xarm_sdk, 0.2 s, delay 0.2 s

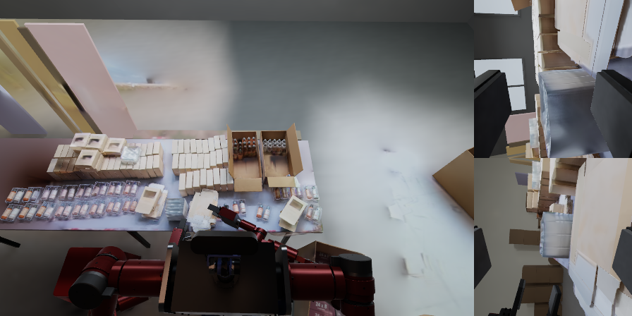R 375 98 110, 45 88 -14, 3 -17 -99, 78. L 297 240 106, 97 -13 -19, -19 1 -98, 50. Camera -109 -26 1373, 54 0 -84, 2 -100 1
right.set_servo_cartesian([375.2, 98.3, 109.8, -97.9, -6.0, -26.0])
right.set_gripper_position(845)
left.set_servo_cartesian([297.3, 240.3, 106.3, -100.8, -0.7, -97.3])
left.set_gripper_position(550)

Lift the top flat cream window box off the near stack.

right.set_servo_cartesian([348.7, 39.6, 120.4, -95.5, -4.7, -30.7])
right.set_gripper_position(254)
left.set_servo_cartesian([328.6, 237.4, 76.4, -95.4, -0.7, -94.4])
left.set_gripper_position(546)
